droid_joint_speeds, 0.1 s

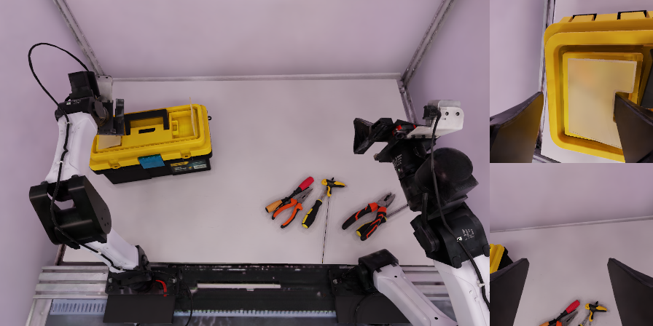R joints 19 37 66 -29 13 13, 233 -256 426, 99 11 -1, 11 -97 -21, 89. L joints 13 94 84 -43 -11 13, 387 436 198, 54 30 -79, 14 -95 -27, 74. Camera -172 -7 975, 50 3 -87, 1 -100 -3

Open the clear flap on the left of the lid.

[0.00, 0.00, 0.00, 0.00, 0.00, 0.00, 0.00, 0.08, 0.01, 0.21, -0.15, 0.11, 0.08, 0.16]
